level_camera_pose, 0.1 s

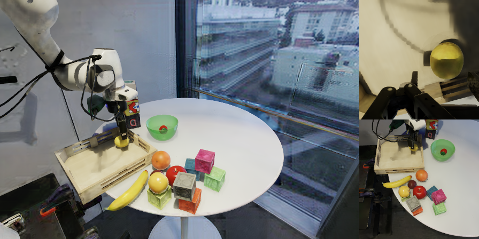R -248 435 668, 2 100 -1, -42 2 91, 69. Camera 510, -1 48 88, 100 1 0
R438609417502600499458502591069

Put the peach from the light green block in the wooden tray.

R444601406500600499458501591069
